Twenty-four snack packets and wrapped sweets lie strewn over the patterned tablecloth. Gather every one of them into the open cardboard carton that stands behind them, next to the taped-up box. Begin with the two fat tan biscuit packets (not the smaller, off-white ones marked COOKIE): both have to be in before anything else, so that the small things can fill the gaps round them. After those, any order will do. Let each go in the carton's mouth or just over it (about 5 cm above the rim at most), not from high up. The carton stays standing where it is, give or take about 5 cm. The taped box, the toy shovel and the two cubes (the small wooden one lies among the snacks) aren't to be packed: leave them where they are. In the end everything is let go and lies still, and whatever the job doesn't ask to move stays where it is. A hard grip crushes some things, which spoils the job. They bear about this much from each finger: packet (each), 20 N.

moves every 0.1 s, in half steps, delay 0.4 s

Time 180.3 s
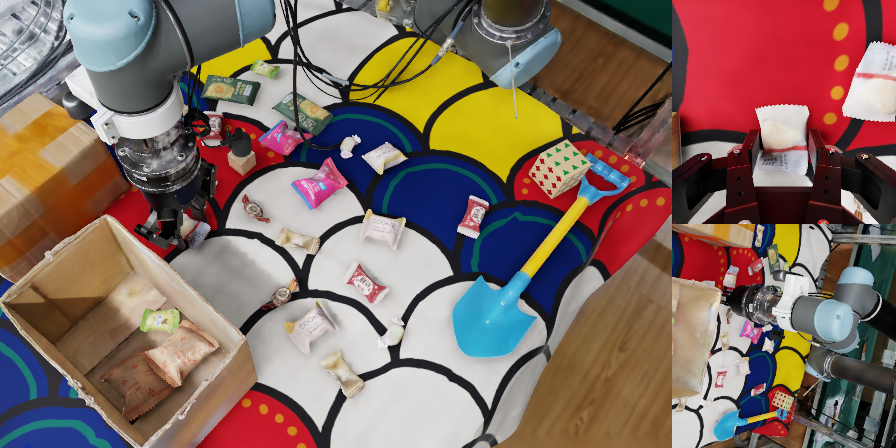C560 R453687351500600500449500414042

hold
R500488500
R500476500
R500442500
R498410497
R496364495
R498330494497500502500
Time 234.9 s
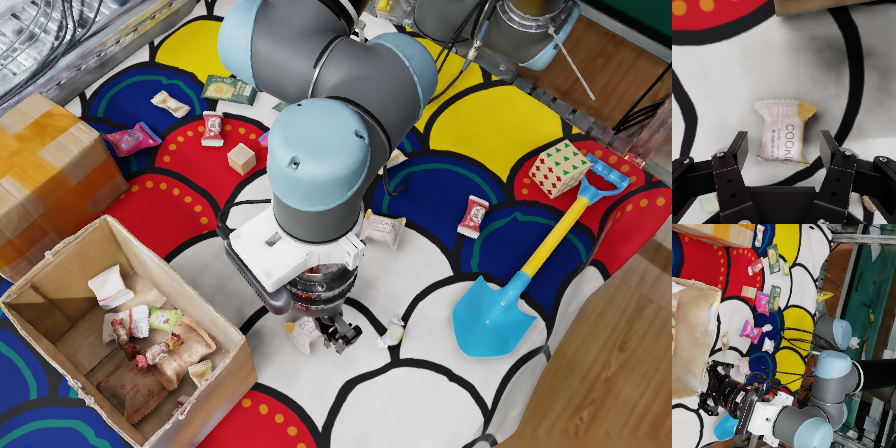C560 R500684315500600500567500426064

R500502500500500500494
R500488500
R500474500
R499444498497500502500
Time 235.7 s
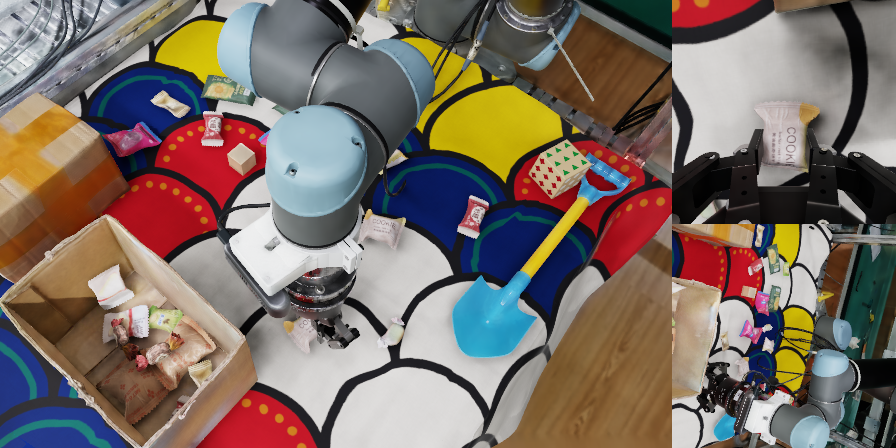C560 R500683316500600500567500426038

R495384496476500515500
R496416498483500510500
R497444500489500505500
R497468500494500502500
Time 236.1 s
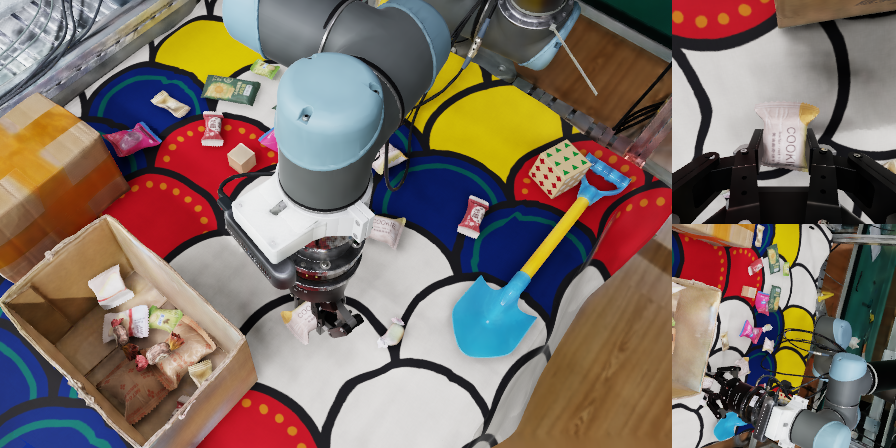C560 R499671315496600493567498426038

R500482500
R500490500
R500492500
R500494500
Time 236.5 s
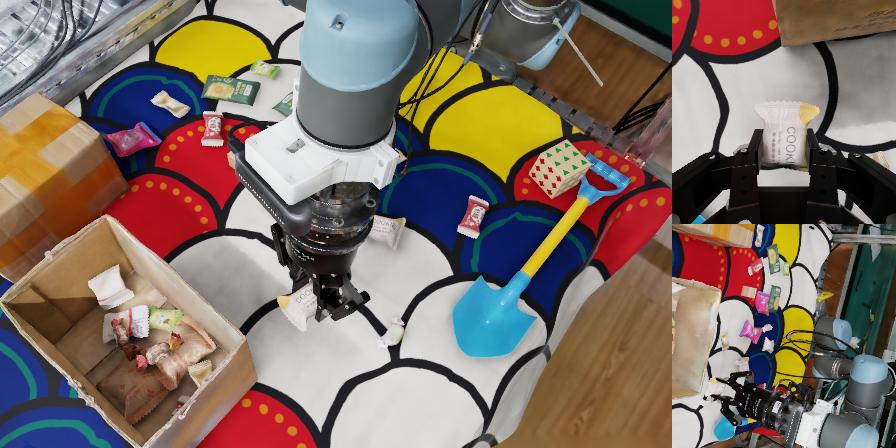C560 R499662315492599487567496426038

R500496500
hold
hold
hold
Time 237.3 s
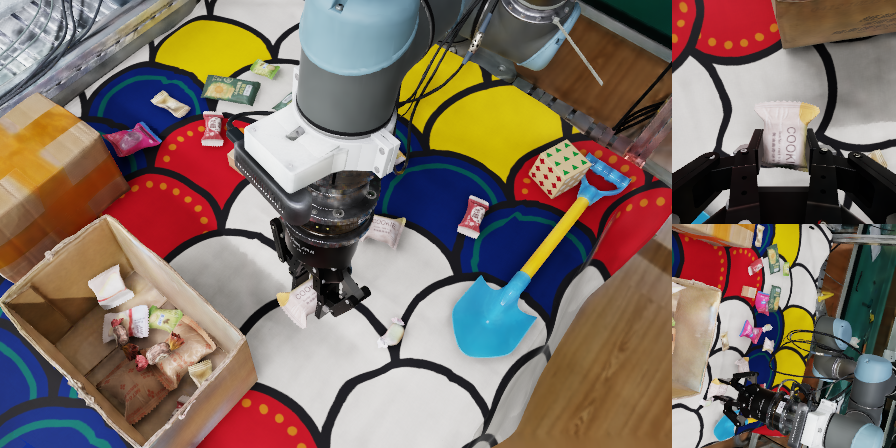C560 R499660315492599486567495426038

R480424493
R469394488
R439376475
R414370464
R381390453
R357410444
R339448437
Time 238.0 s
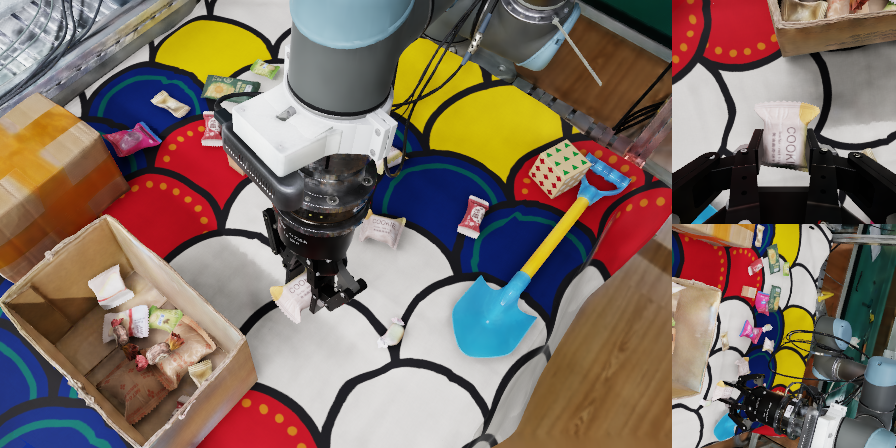C560 R496650313492599486567495426038

R329478432
R345514440
R362540447
R397550461
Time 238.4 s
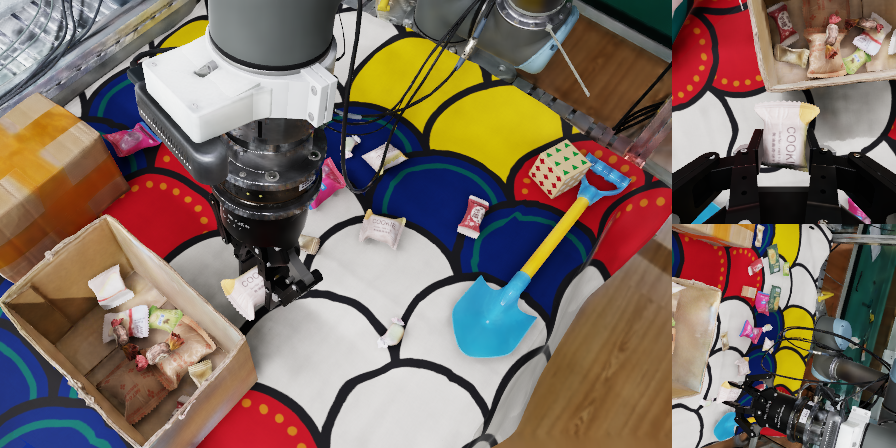C560 R479636306492599486567495426038

R427552472
R454544482500500500517
R475538489500500500517
R485526493500500500517
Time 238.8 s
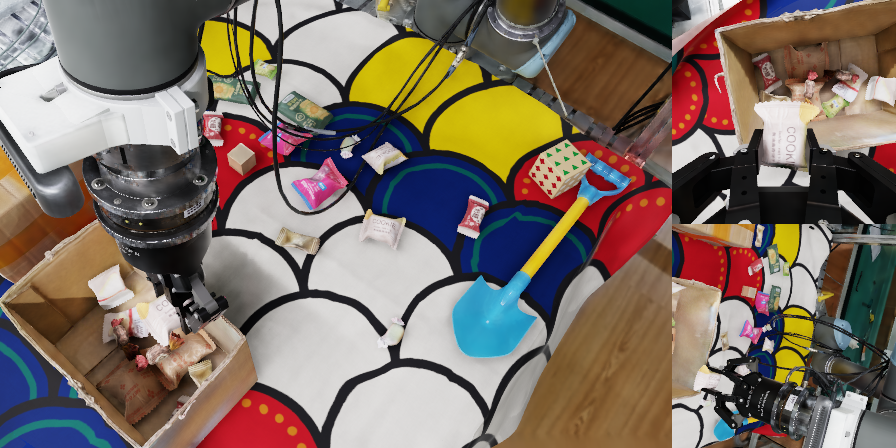C560 R463638300492599486567495426038

R493520498500500500517
R497516500500500500506
R500512500
R500508500
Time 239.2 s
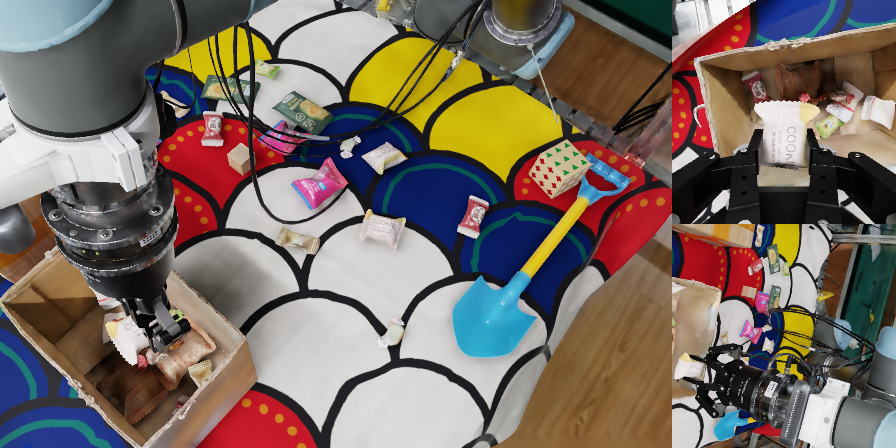C560 R458643298491599486567495426052

R500506500
hold
hold
hold
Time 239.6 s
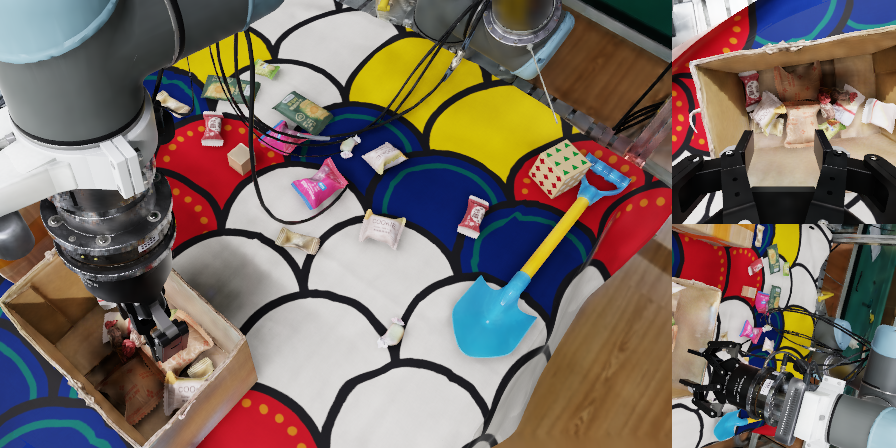C560 R458644298491599486567495426055

hold
hold
hold
R507484510502510499500
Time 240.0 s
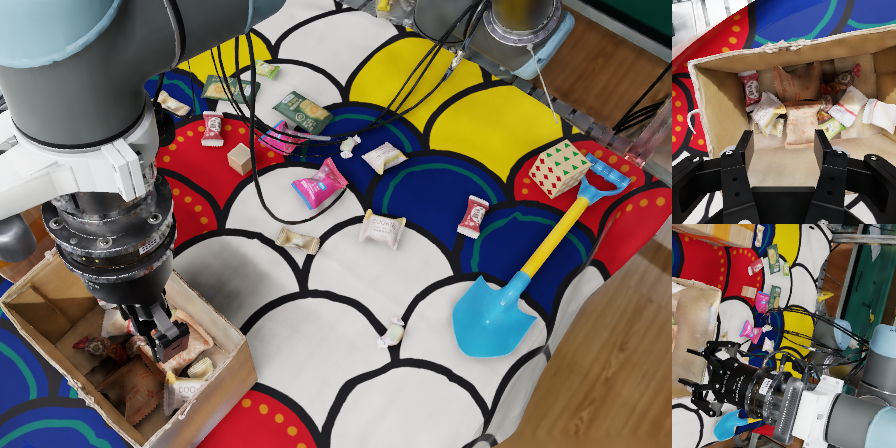C560 R458645298491599486567495426055

R514470519500518497500
R535456548501534494500
R552444571500546493500
R577458605500556493500
R594478632498562491500
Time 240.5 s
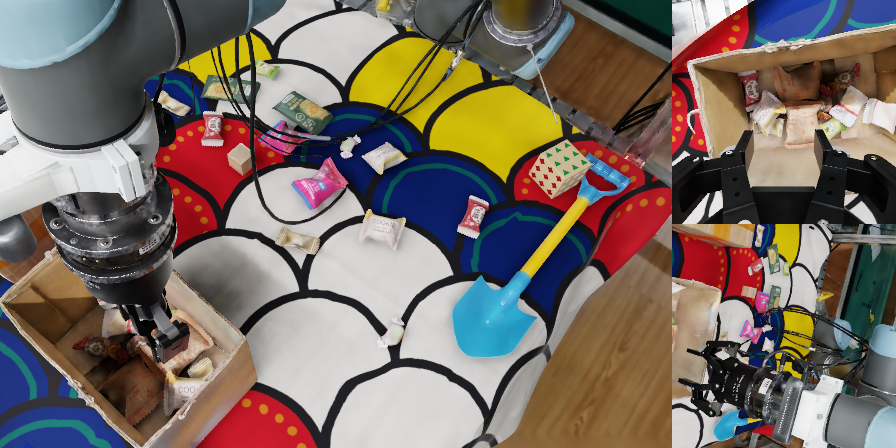C560 R458645299492599486566495425055

R605512646498566491500
R608542651498566491500
R607574650500568493500
R604596645500568493500
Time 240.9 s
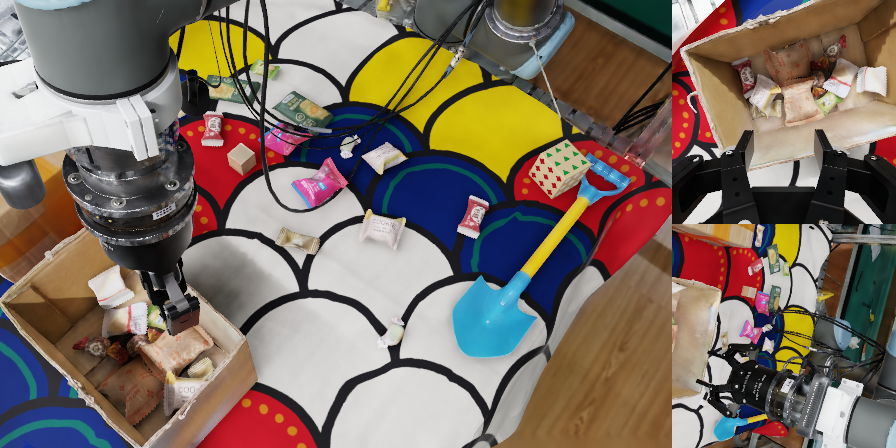C560 R465639308492599488550493414055

R600614640500568493500
R597626635500568493500
R585626619500568493500
R573624603500568493500
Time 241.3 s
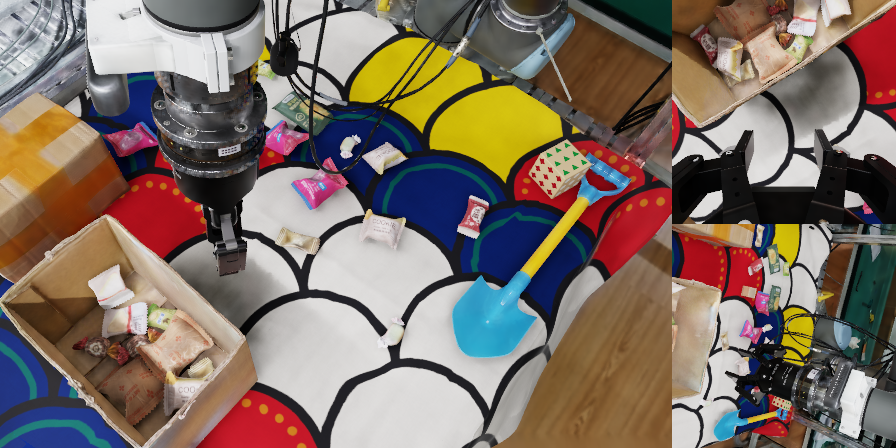C560 R478644326492599490524492403055

R554606577499558496500
R539590556499550496500
R523562535500534497500
R514538519499520498500
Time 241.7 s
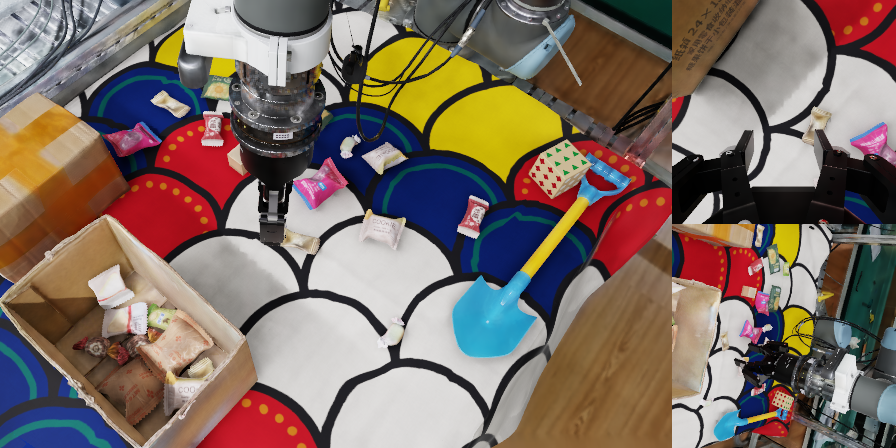C560 R490661342493599492492491401055

R507520510500512500500
R504508505
R501504502
hold
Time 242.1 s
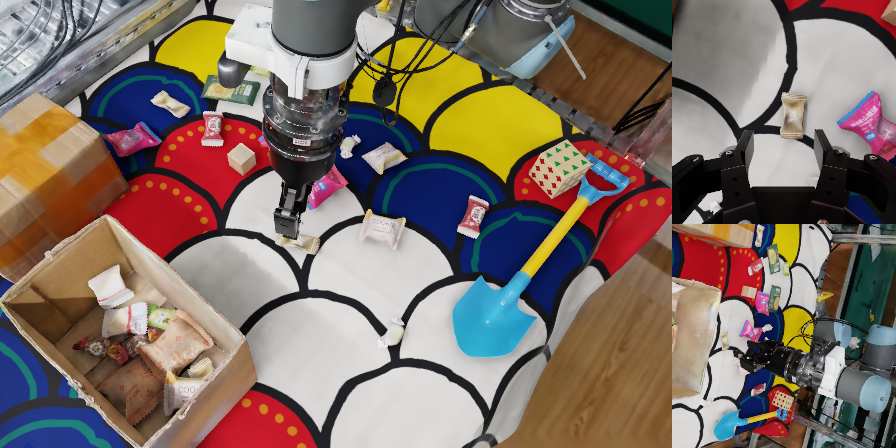C560 R493669347493600493476491403055

hold
hold
hold
hold
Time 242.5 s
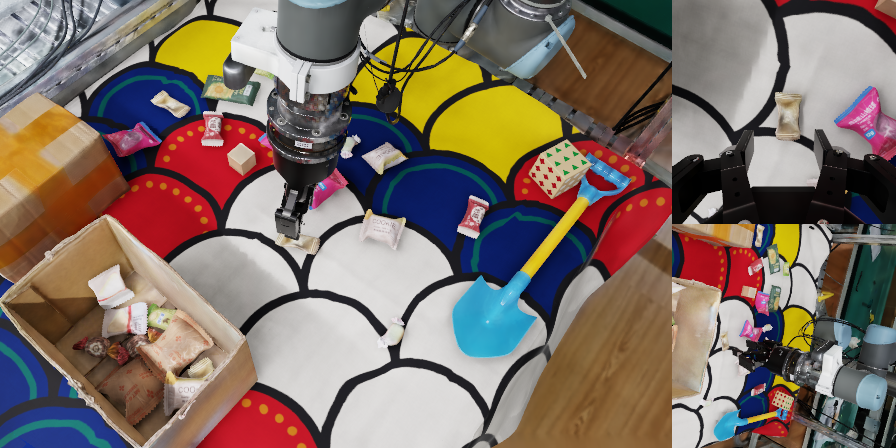C560 R494671348493600493474491404055

R500520500504498495500
R500540500507498492500
R501568502512498489500
R501588502515500484500
R498590501513500488500
R498586501508500491500
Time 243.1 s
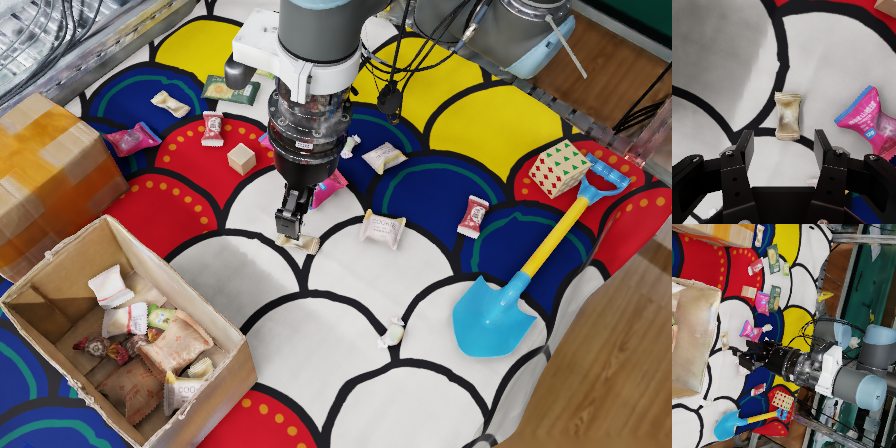C560 R494672348493600494474492404055

R498566501505500494500
R500548500
R501532502502500499480
R500518500502500499480
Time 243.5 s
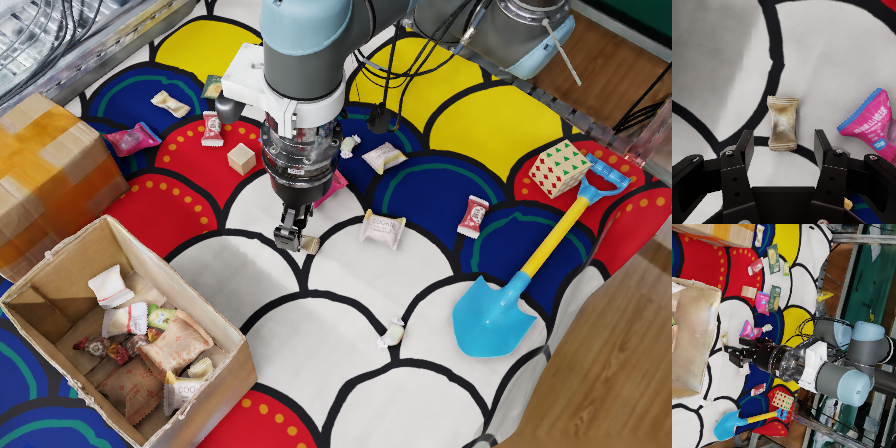C560 R494682348499600499474499403055

R500512500500500500474
R500508500500500500474
R500506500500500500485
R500504500500500500495
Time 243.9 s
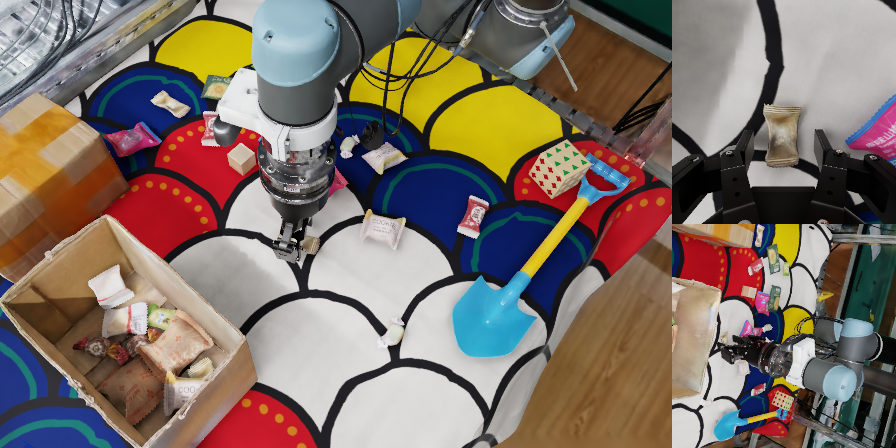C560 R494687348500600500474500403055

R501488502
R504470505
R502438503
R500410500
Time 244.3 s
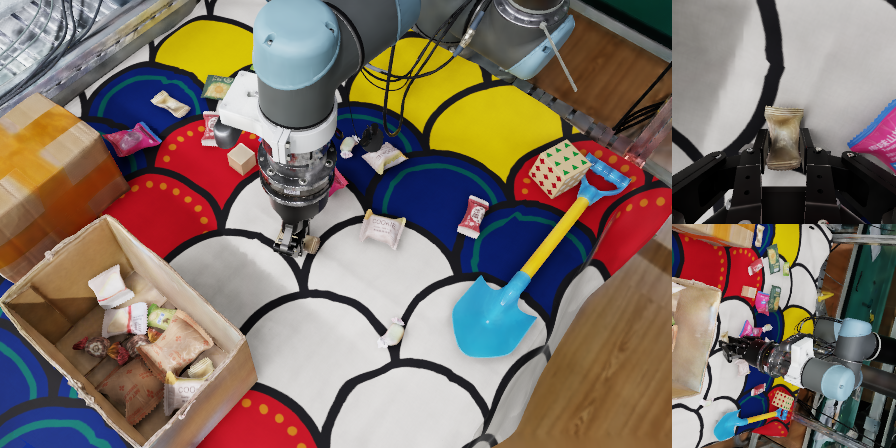C560 R494687348499600500474500403030

R498384497
R496366495
R496370495
R498382497
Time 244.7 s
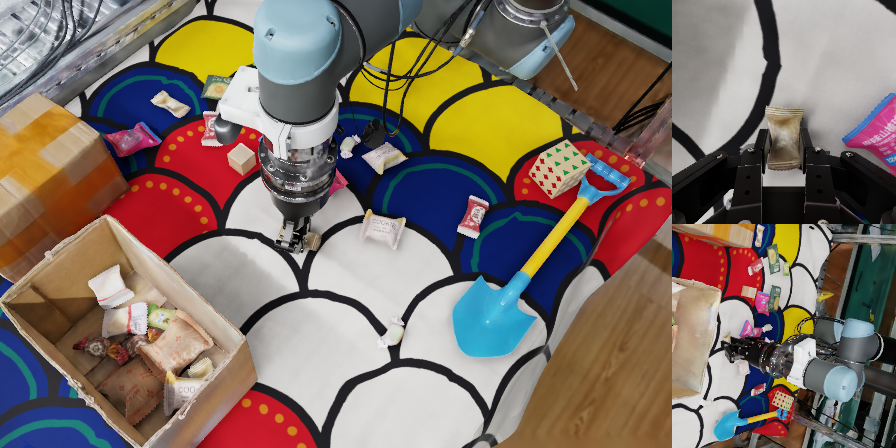C560 R494683349500600500474500403030

R498414497
R499442498
R499466498
R500480500
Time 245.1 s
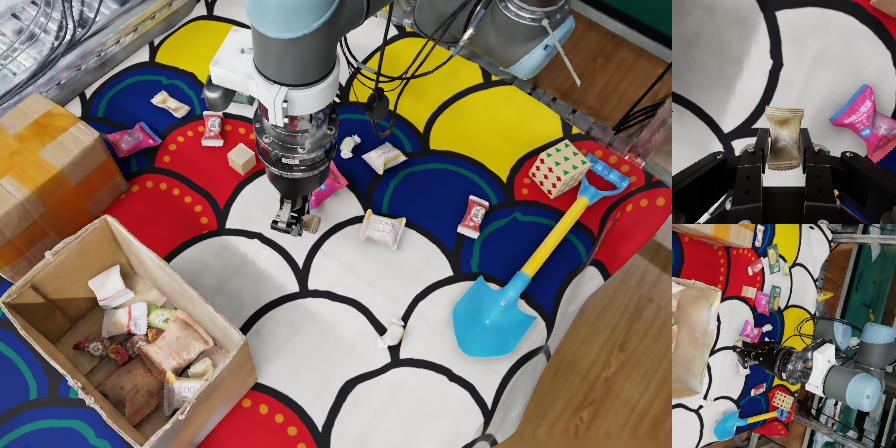C560 R494669348500600500474500403030

R500488500
R500492500
R500494500
R499496498
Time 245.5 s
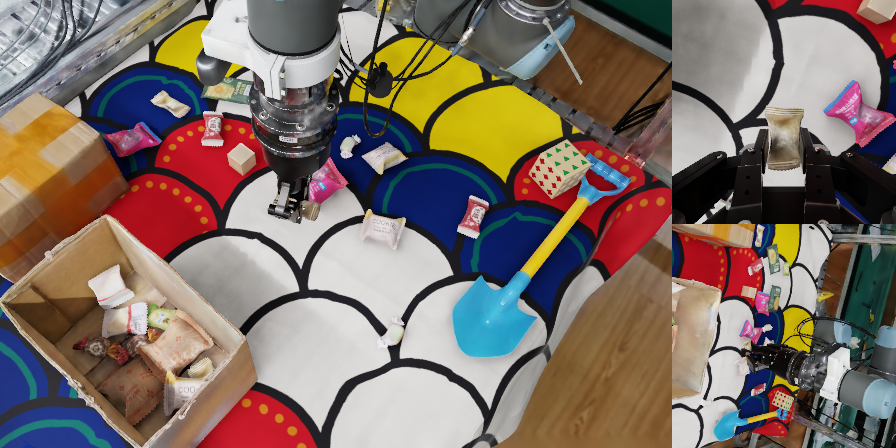C560 R493663348500600500474500403030

hold
hold
hold
hold
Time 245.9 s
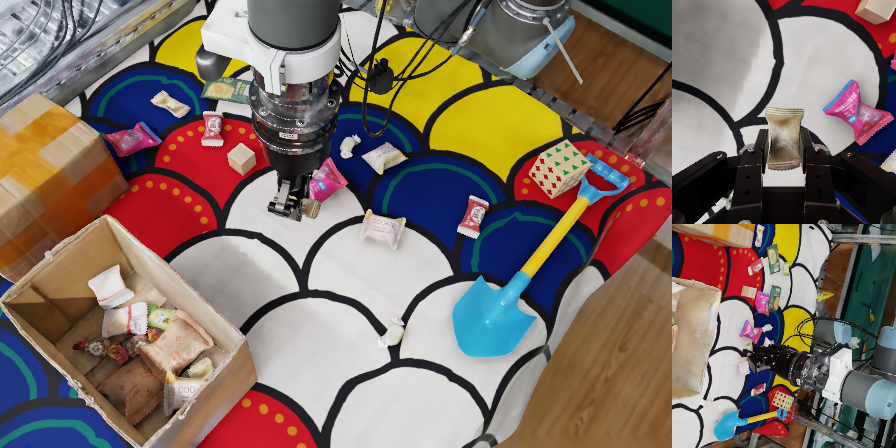C560 R494661348500600500474500403030

hold
R495486494497500500500
R489470488496500501500
R477432475494500502500
R467402465494500505500
R443384440492500506500
R424378420492500506500
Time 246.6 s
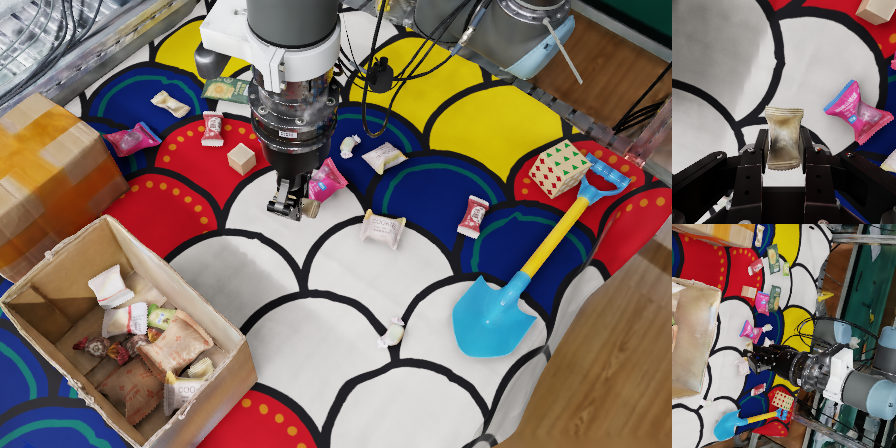C560 R493660347500600499474499403030

R403392398492500506500
R385408381492500506500
R374430369492500506500
R367446362494500505500
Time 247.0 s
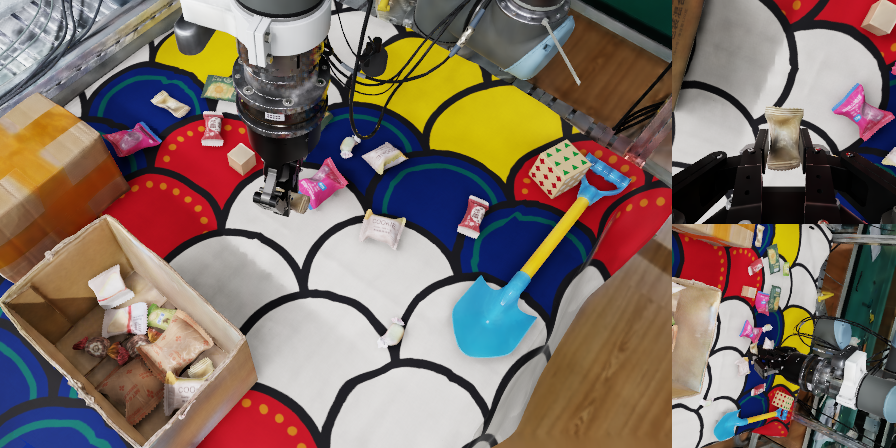C560 R488649342498600496474496404030

R363472357494500505500
R362492356494500505500
R378520371492500506500
R394542389492500506500
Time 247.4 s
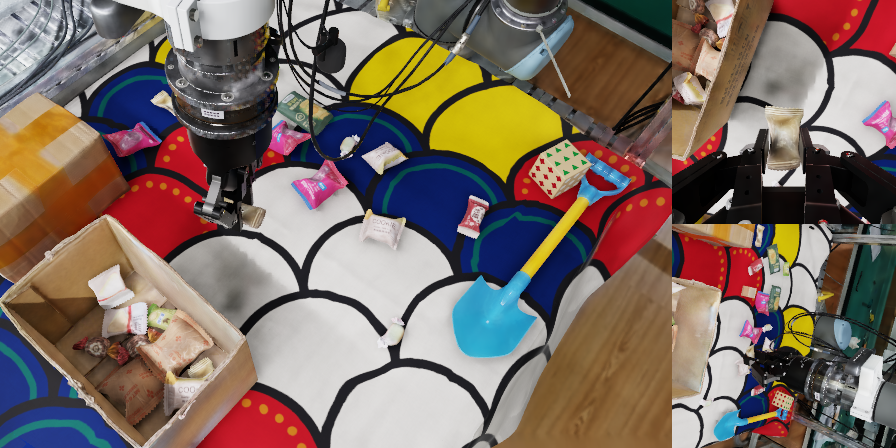C560 R474638327495600493474492404030

R421550416494500505500
R442550441494500505500
R463542463497500502517
R479536478498500501517
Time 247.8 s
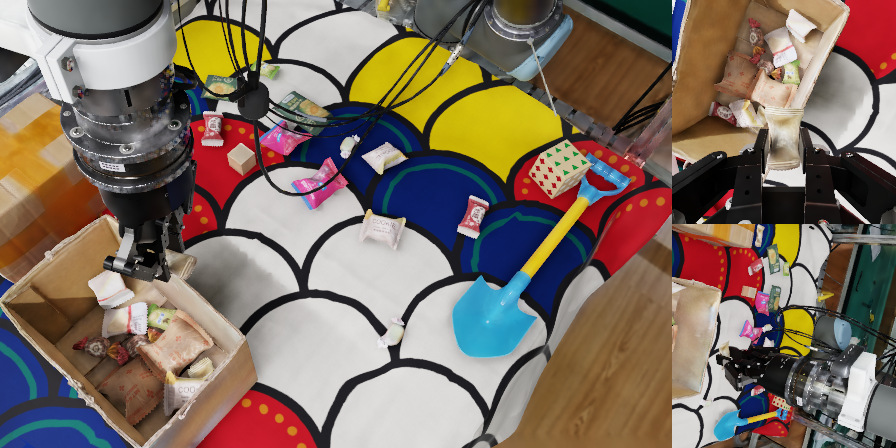C560 R458637311493599490474488404030

R489524488498500501517
R495516494500500500517
R499512498500500500507
R500510500
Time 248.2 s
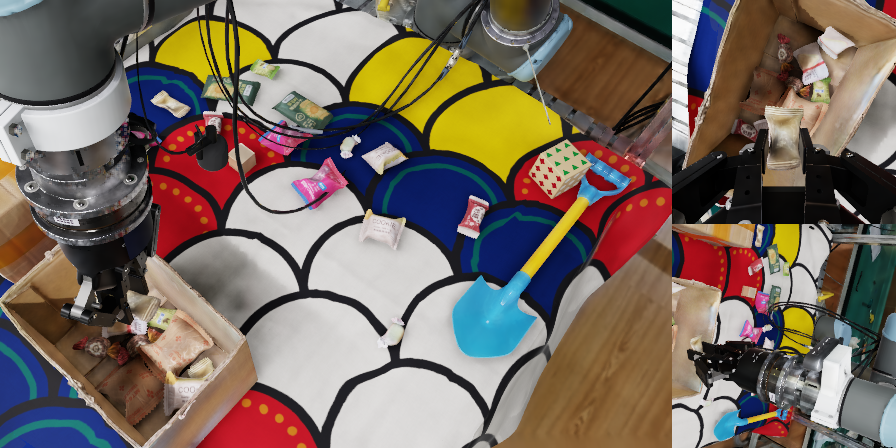C560 R452643304491599488475486404030

R500508500
R500506500
R500504500
hold
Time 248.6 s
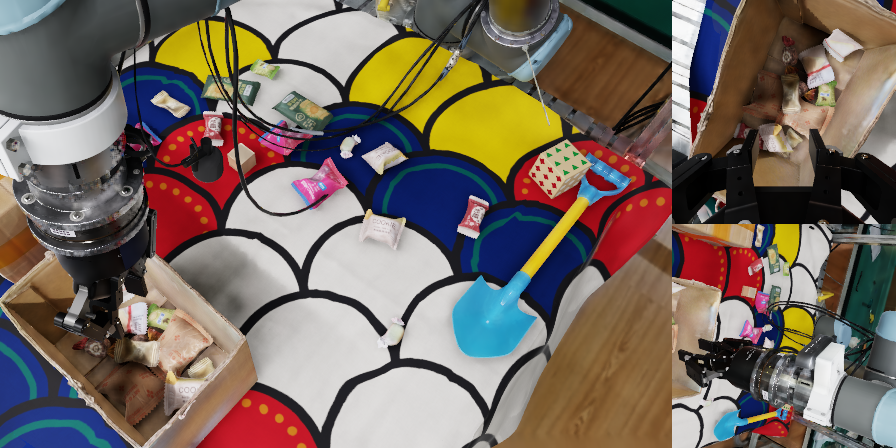C560 R451644303491599487475485404046

hold
hold
hold
hold
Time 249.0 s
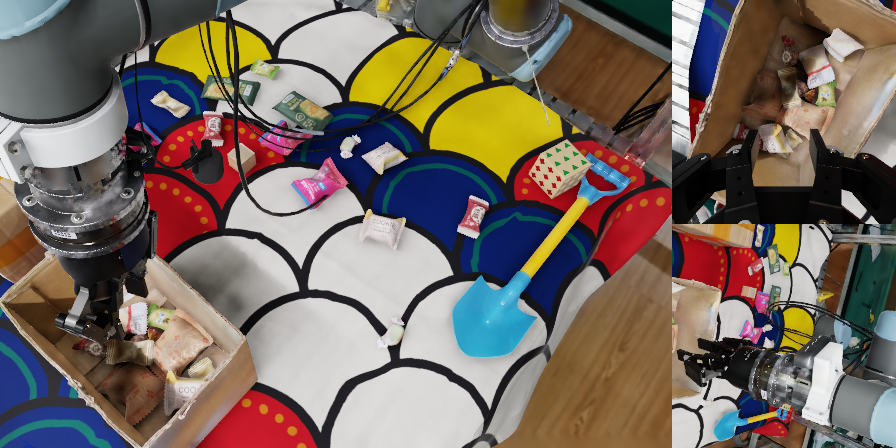C560 R451645303491599487475485404047

hold
R513484501500492500500
R525470504503482500500
R559456509505466504500
R590442511508452507500
R629454517509440508500
R660472522510434507500
R679502525512432506500
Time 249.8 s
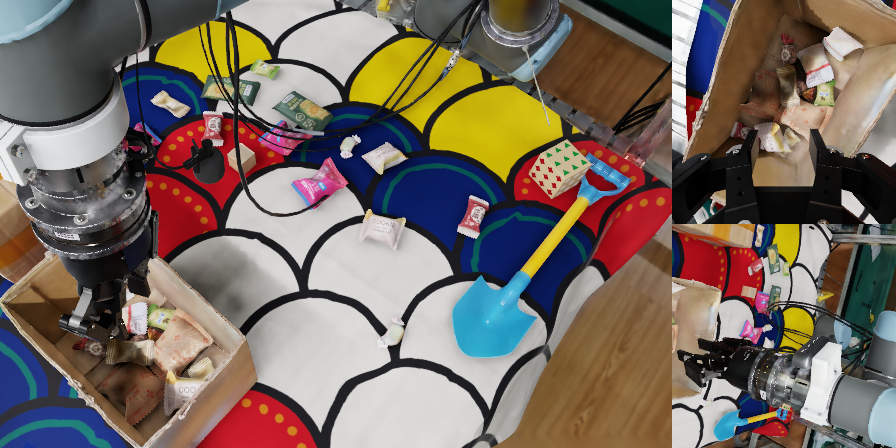C560 R453644304492599488479487403047

R689524528513430508500
R689550528513430508500
R687566529510428507500
R685580528512428506500
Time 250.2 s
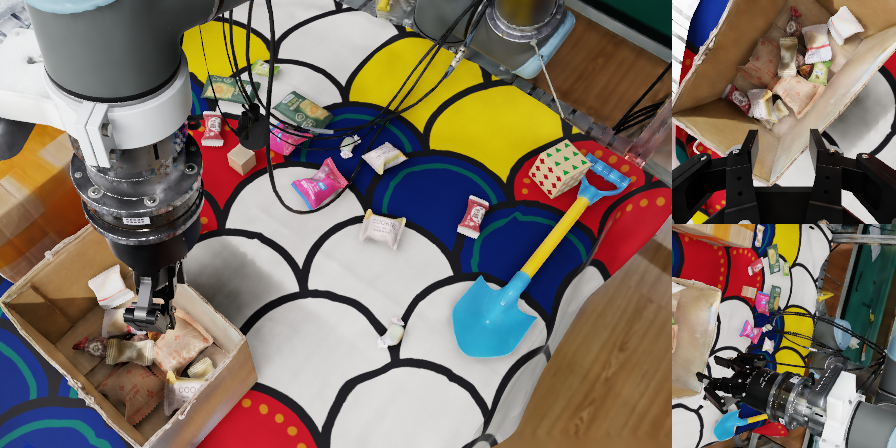C560 R469639306492599490504490401047

R683588527512428506500
R681596526512428506500
R678600526512428506500
R659602525511428505500
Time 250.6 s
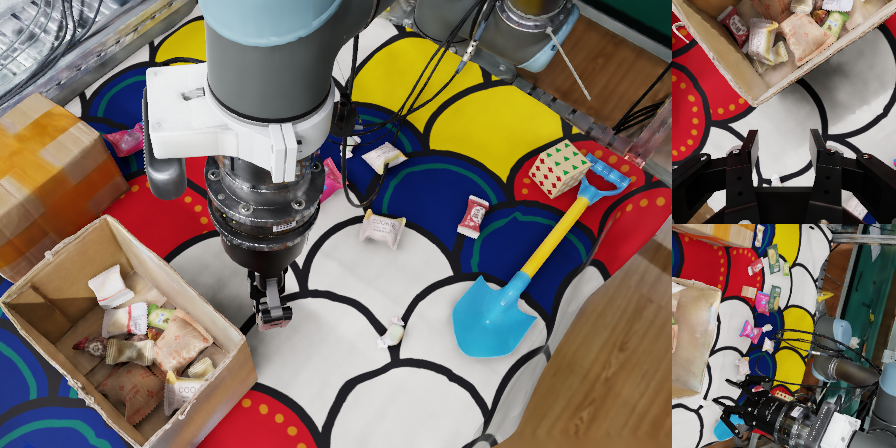C560 R492646309492599493533496406047

R640600522511428505500
R605588518510440503500
R574578513508450504500
R546554508506466501500
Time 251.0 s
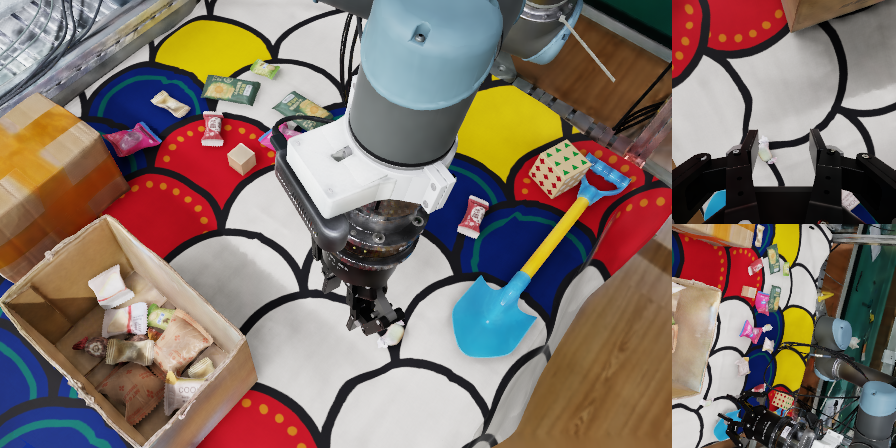C560 R513658312491599495560502420047

R526534505504478502500
R514520502503488500500
R506510501
R503504500
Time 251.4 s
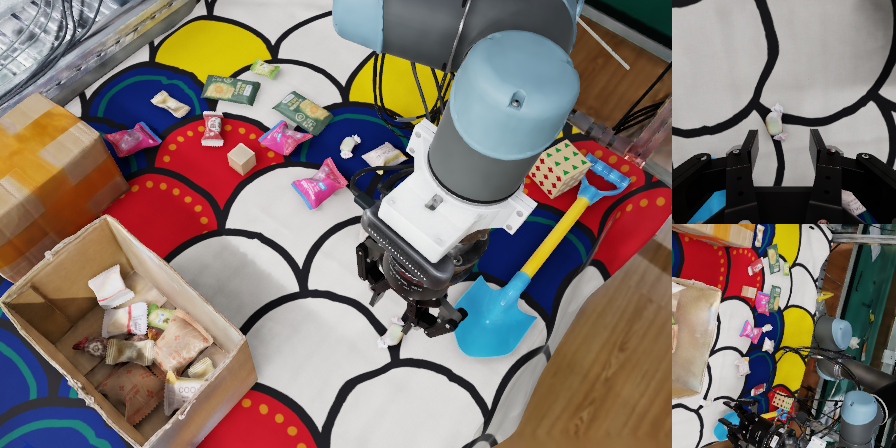C560 R525668313491600497577505437047

hold
hold
hold
hold
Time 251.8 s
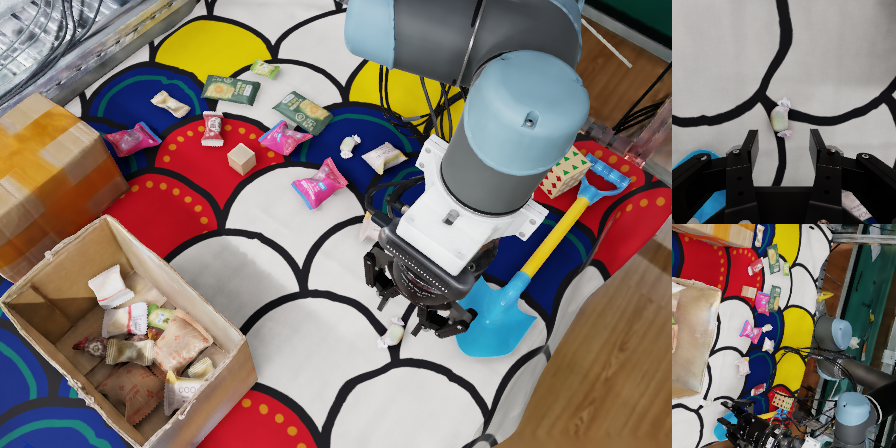C560 R527671314491600498580506441047

R500520500501500494500
R500540500503500490500
R502564499504502485500
R500584500505502479500
R500584500504502485500
R500580500503500488500
R500562500502500493500
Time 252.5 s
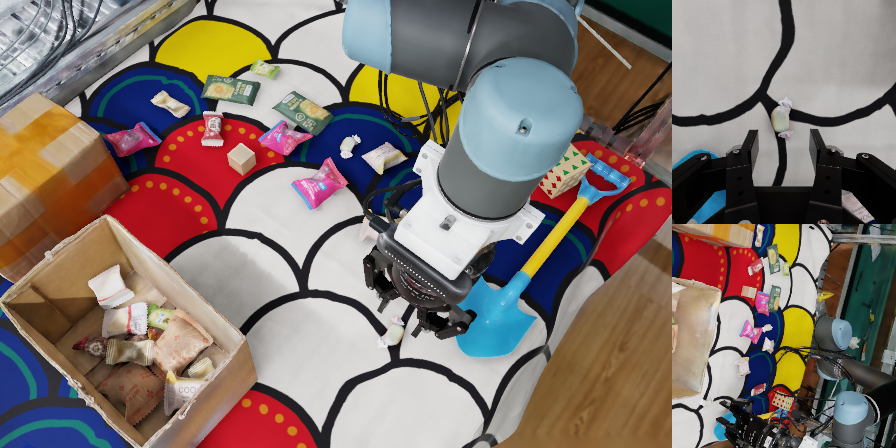C560 R527674314493600498581505441047

R500544500
R500528500500500497476
R500516500499500498476
R500508500499500498470
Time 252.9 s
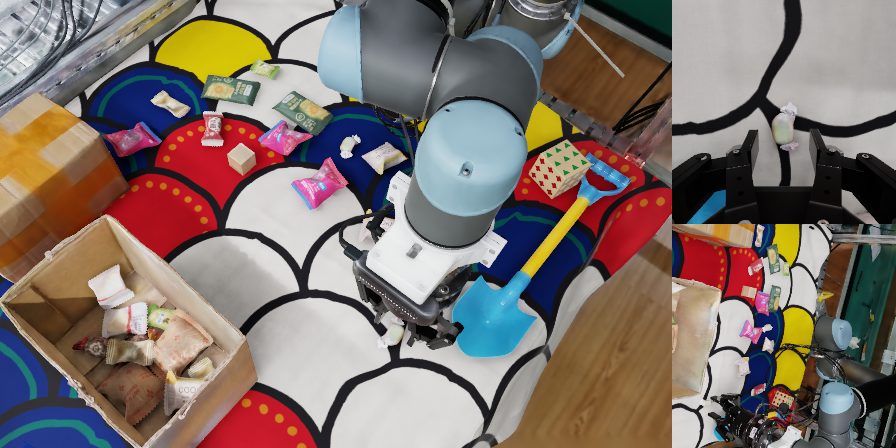C560 R527684314499600500581501441047

R500504500500500500470
R500502500500500500481
R500500500500500500494
R500488500
